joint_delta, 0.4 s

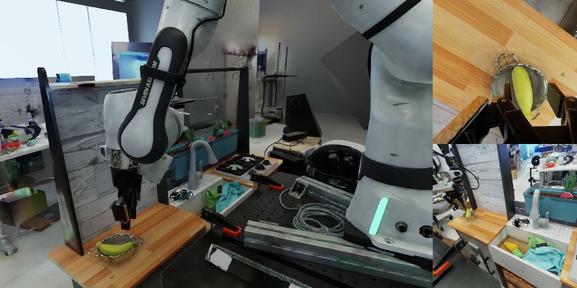R joints 21 43 0 -117 -6 165 -8, 547 221 114, 8 1 -100, -57 82 -3, 42. Camera 4 569 509, 57 -77 -29, -81 -59 0

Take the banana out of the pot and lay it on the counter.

R522545490570491477514501
